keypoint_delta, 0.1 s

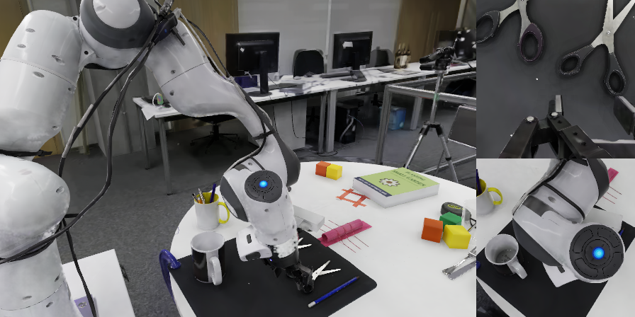R 108 579 636, 21 92 32, 77 4 -63, 59. Camera 615, -1 37 93, 100 3 0

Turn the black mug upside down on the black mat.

R468479480465487510477498548
